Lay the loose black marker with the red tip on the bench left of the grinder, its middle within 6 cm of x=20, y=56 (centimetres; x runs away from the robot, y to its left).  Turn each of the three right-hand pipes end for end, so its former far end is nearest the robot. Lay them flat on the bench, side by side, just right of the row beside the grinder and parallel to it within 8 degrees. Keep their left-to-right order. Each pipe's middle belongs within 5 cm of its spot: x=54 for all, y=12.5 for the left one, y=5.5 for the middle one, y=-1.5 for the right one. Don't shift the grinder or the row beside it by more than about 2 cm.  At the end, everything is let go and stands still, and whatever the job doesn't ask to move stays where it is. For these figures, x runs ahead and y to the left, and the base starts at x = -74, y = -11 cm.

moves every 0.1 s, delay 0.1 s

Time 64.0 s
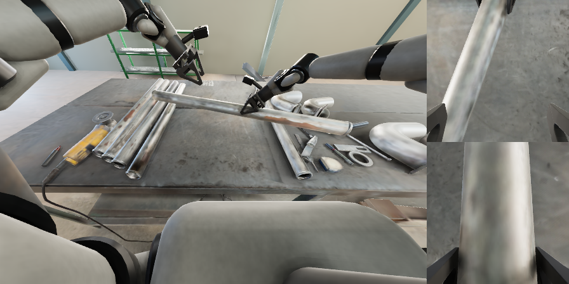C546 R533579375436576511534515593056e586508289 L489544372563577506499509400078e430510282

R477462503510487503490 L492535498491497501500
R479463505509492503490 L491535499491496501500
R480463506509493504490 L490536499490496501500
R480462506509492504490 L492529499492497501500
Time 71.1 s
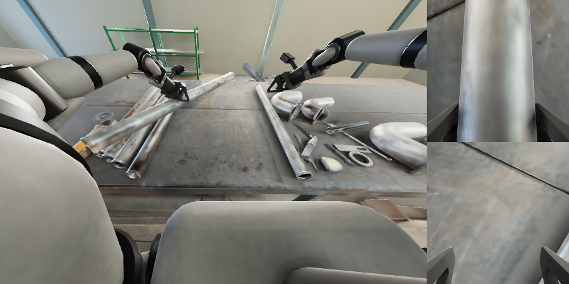C546 R572564398459572555585509551066e589508287 L462576395540577550584490447056e429524289

R521537504493514502500 L476503516503484504490
R518534502493512501500e502517511 L479502514503487504490
R520538499492511502500 L479502514504487504490
R525540502493513502500 L480501515504485503490
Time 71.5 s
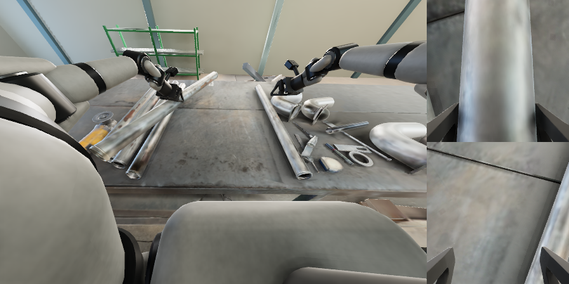C546 R580570403468573561593513534066e589513291 L453580399527577557593493464056e430527291

R524538500493512501500 L479498517504486504490
R518539499493511501500 L478497517504486505490
R513535501494510502500 L481497516504487505490
R513533500494509502500 L481497515504488505490
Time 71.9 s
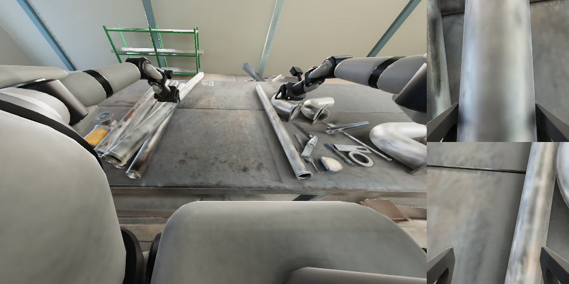C546 R591578408479573565598514515066e587518295 L446583403514578561598496483056e431529293

R507531496494505501500 L488495511504492504490
R501530494494503498500 L492493509504495503490
R498529494495502497500 L494491509504496503490
R497529494495502497500 L493490509504497504490
